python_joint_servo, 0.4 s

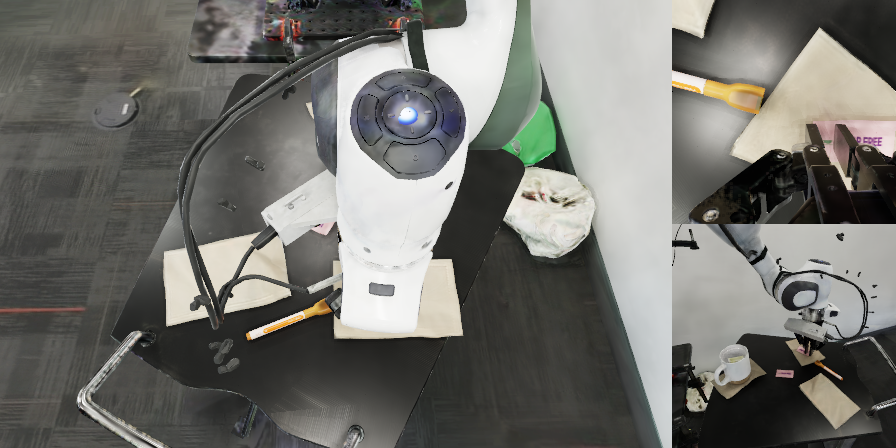R joints -3 43 5 -100 -6 144 -33, 661 18 17, 0 0 -100, -60 80 0, 17. Camera 831 -27 557, -46 0 -89, 1 100 -1
arm.servo_j([-0.059, 0.754, 0.089, -1.747, -0.096, 2.510, -0.577])
arm.gripper.move(0.017)

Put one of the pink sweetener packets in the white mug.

arm.servo_j([-0.066, 0.682, 0.096, -1.768, -0.086, 2.454, -0.578])
arm.gripper.move(0.000)
